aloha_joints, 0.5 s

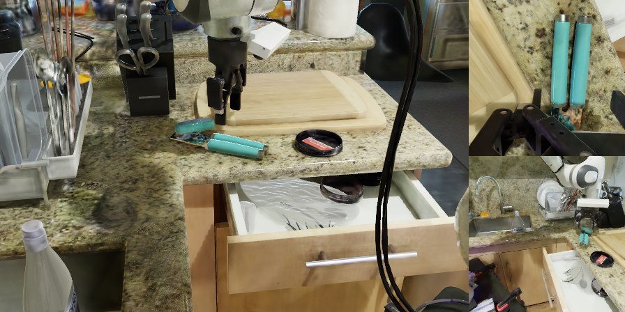R joints -14 29 -3 -97 1 127 -44, 645 -194 80, 0 -1 -100, -42 91 -1, 70. Camera -43 433 502, 64 -60 -49, -68 -73 0
[-0.246, 0.512, -0.051, -1.697, 0.024, 2.214, -0.766, 0.82]

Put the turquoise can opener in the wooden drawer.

[-0.246, 0.504, -0.051, -1.710, 0.026, 2.213, -0.765, 0.82]
